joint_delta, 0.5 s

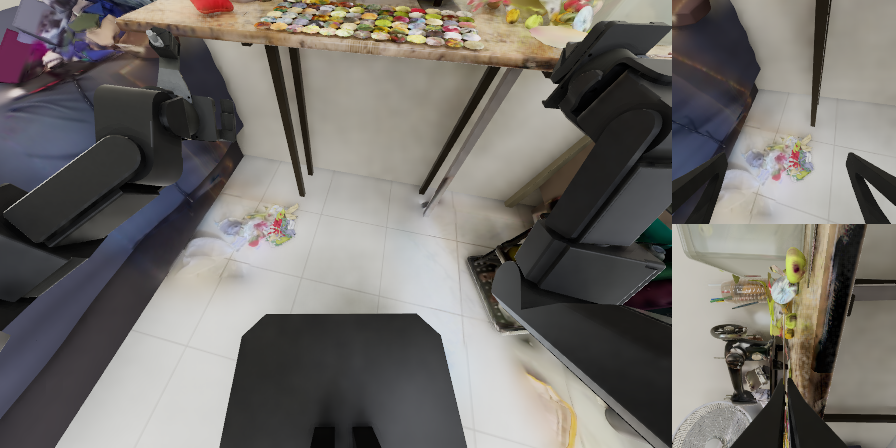R joints -32 20 -13 -118 -108 -62 -5, 637 -369 22, 98 -19 0, -1 -3 -100, 2. L joints 41 -47 -46 118 30 48 -69, 611 280 -84, 84 11 -53, 4 -99 -14, 99. Torso joints 236. Base. Camera 221 23 157, 51 -1 -86, -1 -100 1

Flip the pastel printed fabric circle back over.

R481618623500559497520499
